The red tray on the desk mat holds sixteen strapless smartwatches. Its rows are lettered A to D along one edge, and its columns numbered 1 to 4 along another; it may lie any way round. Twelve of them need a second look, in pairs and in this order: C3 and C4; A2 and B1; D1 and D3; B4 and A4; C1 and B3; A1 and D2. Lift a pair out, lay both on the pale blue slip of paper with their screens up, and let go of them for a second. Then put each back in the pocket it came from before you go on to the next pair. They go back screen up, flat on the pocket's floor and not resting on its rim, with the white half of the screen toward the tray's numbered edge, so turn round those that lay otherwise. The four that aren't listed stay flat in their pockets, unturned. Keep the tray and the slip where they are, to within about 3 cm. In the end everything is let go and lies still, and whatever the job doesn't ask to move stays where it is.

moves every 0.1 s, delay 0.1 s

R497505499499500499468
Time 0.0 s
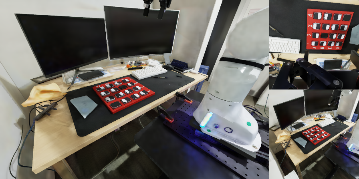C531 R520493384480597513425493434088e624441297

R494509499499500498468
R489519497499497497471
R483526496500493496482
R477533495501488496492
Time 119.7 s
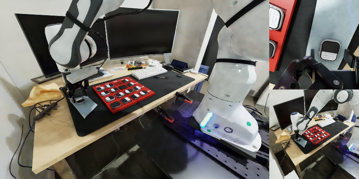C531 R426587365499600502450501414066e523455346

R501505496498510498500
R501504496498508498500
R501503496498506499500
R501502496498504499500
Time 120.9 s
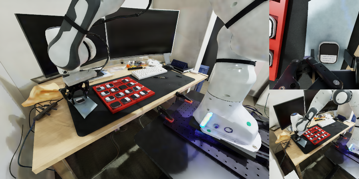C531 R426589364500600501440500420066e522457345

R502499500
hold
hold
hold
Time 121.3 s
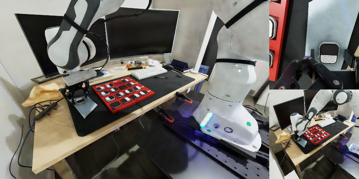C531 R426589364500600501440501420066e522457345

hold
R500500500500499500461
R500500500500499500461
R500500500500499500465
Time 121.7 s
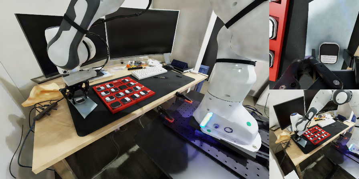C531 R426589364501600500440501420057e522457345

R500500500500499500475
R500500500500499500486
R500500500500499500487
R500500500500499500487
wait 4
R500494500
R500489500
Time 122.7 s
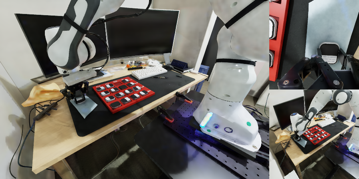C531 R426589364501600500440501420041e522457345

R504480504500505500490
R509472509500509500490
R517469517500517500490
R525470524499524500490
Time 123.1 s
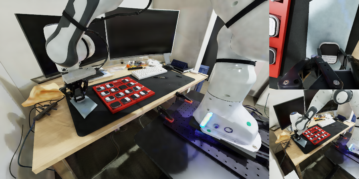C531 R426586366501600501438501422041e523455345

R533476528499528500490
R538481529499529500490
R540485529499530500490
R539486529499530501490
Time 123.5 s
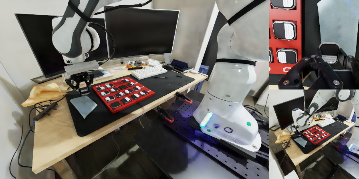C531 R432580375501600501421502439041e527451346

R538488529499530501490
R537489529499530502490
R536490529500531502490
R535492529500531503490
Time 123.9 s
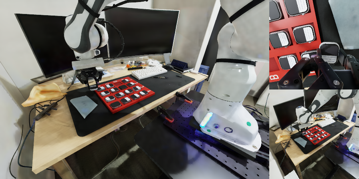C531 R442578384503600500408503462041e531447347

R534493529500531503490
R534494529500531504490
R534495530501530504490
R533496530501530504490
